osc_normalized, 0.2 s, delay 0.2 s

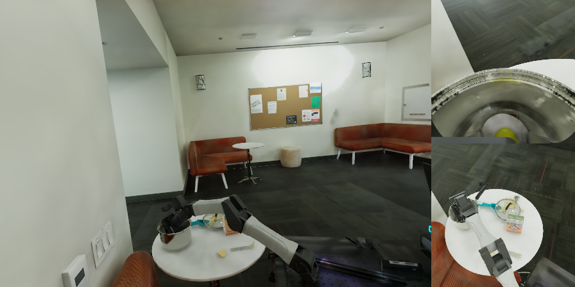R 625 -263 28, 73 -28 -63, -37 -93 -1, 62. Camera 138 696 646, 21 -97 -14, -98 -20 -9

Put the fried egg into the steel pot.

[0.002, 0.000, -0.004, -0.002, -0.005, -0.001, -0.37]
